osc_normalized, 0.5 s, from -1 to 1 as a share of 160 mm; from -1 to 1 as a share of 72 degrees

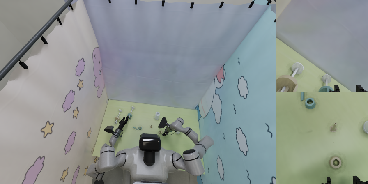R 278 -173 78, 9 15 -98, 87 -50 1, 50. L 389 204 115, 92 -33 -21, -12 -75 65, 40. Camera -91 44 1321, 55 3 -84, 4 -100 -2

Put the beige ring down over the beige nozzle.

[0.055, 0.096, -0.171, 0.001, 0.001, -0.001, -0.60, 0.000, 0.000, 0.000, 0.000, 0.000, 0.000, -0.29]
